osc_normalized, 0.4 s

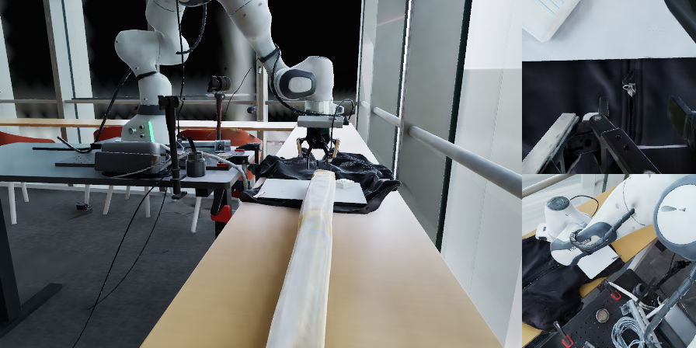R 585 -52 59, 1 3 -100, -100 -1 -1, 58. Camera 634 -1240 325, -19 95 -24, 98 20 0

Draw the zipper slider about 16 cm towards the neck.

[0.003, -0.003, -0.068, -0.008, 0.004, -0.003, -0.30]
